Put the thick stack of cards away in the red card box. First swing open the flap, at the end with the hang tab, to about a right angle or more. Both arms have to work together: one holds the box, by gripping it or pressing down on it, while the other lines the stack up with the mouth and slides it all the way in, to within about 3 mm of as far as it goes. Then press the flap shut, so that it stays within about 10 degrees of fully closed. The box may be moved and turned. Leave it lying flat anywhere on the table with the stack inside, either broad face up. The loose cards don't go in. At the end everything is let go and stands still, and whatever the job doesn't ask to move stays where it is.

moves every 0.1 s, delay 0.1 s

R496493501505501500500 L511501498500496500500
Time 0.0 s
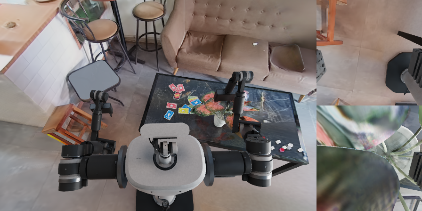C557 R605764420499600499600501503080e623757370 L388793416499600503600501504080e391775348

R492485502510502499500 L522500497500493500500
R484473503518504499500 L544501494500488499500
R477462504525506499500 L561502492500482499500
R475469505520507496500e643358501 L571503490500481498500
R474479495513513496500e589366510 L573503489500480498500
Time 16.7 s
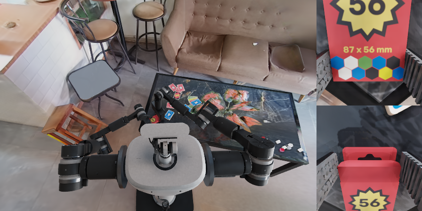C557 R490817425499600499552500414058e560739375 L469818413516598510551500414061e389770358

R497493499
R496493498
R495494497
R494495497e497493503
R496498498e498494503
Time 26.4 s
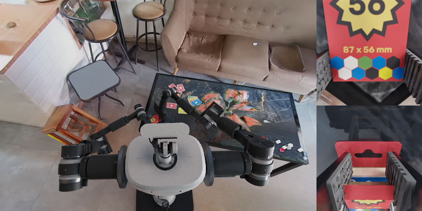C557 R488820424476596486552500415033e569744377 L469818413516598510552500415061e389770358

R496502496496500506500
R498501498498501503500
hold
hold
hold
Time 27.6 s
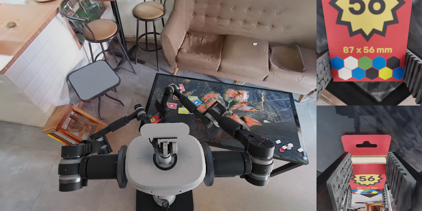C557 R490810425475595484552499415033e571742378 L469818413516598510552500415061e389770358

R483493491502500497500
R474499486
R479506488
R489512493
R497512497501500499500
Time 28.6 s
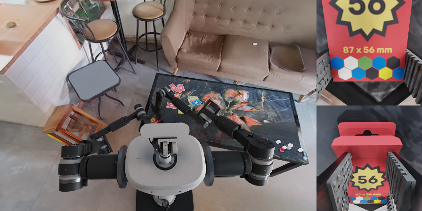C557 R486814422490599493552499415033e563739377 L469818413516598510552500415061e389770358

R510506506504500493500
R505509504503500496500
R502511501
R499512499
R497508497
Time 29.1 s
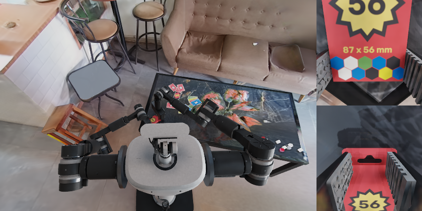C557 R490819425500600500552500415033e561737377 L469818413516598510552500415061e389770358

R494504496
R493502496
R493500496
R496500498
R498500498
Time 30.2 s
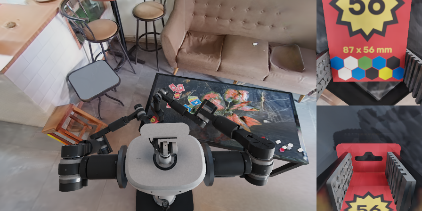C557 R488819424500600499552500415040e560737376 L468818413515598510552501415064e390770358

R511483507500500500512 L502494496499500499512
R512476508 L500490497
R511473508 L497478499e509502497
R511473508 L495469498e512502498
R508480507 L499472497
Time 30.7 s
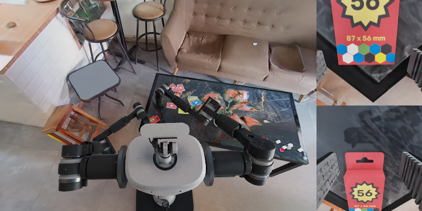C557 R494807427500600499553499415059e565736379 L466810411514599509553500415078e394773355

R505487505 L499478498
R502493502 L499488500
R501498501 L501496501
Le504502498
hold
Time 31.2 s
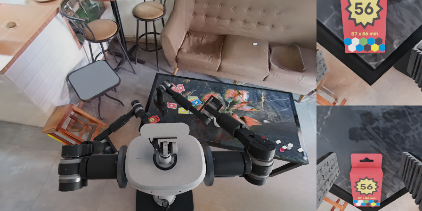C557 R495804428500600499553500415059e567734381 L466805410515599509552500415078e396772355

hold
hold
hold
hold
hold
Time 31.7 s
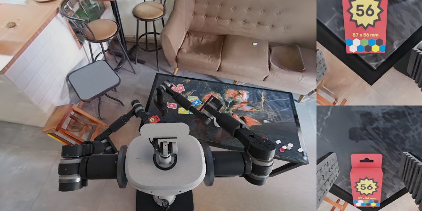C557 R495804428500600499553500415059e567735381 L466804411515598509552500415078e397772355

hold
hold
hold
hold
hold
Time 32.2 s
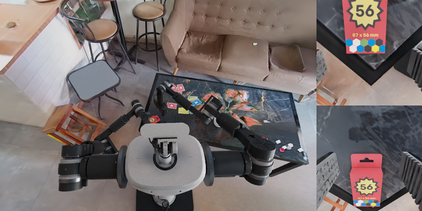C557 R495804428500600499553499415059e567735381 L466804411515598509552500415078e397772355

hold
hold
hold
hold
hold
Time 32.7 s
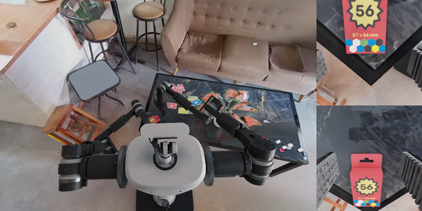C557 R495804428500600499553499415059e567735381 L466804411515598509552500415078e397772355

done
